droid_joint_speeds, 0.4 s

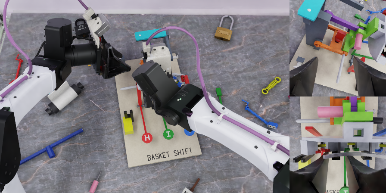R joints 45 103 80 -27 24 26, 357 -15 146, 69 14 -71, 19 -98 -1, 28. L joints -11 111 76 4 54 8, 447 78 170, 33 -89 -30, -86 -42 30, 59. Camera 5 6 868, 42 1 -91, 0 -100 -1

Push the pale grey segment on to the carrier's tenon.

[0.00, 0.00, 0.00, 0.00, 0.00, 0.00, 0.69, 0.00, 0.00, 0.00, 0.00, 0.00, 0.00, 0.32]
